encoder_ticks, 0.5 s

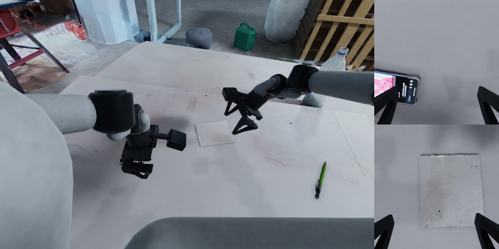R joints -61 43 -69 -83 22 6 -59, 517 -92 86, -7 54 -84, 99 14 0, 89. L joints -58 74 -76 -143 -3 57 -57, 343 171 109, -1 -2 -100, -100 2 0, 89. Torso joints 559. Base. Camera 66 61 542, 69 0 -72, 0 -100 0
1358,2537,1261,1108,2296,2113,1376,89,1388,2888,1187,426,2015,2692,1396,89,559,0,0,2048

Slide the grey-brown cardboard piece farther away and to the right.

1358,2537,1261,1108,2296,2113,1376,90,1388,2888,1187,426,2015,2692,1396,89,559,24,-1,2054
